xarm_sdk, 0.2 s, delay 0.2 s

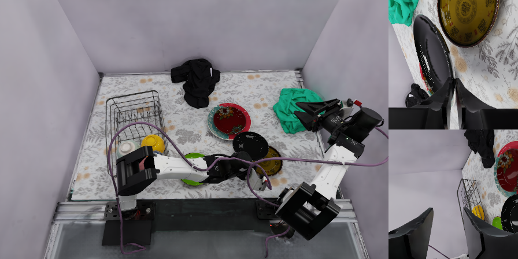R 284 -335 308, 88 45 -17, -13 -13 -98, 42. L 180 -160 112, 41 -67 -62, -60 32 -73, 5. Camera -181 17 960, 51 2 -86, 0 -100 -3
right.set_servo_cartesian([284.4, -334.8, 307.7, -99.9, -3.1, -62.3])
right.set_gripper_position(395)
left.set_servo_cartesian([180.3, -160.3, 112.3, -130.4, -15.4, -135.8])
left.set_gripper_position(48)

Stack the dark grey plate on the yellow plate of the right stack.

right.set_servo_cartesian([284.3, -334.8, 307.8, -99.9, -3.2, -62.2])
right.set_gripper_position(398)
left.set_servo_cartesian([165.7, -217.3, 84.5, -121.8, -10.1, -154.0])
left.set_gripper_position(0)
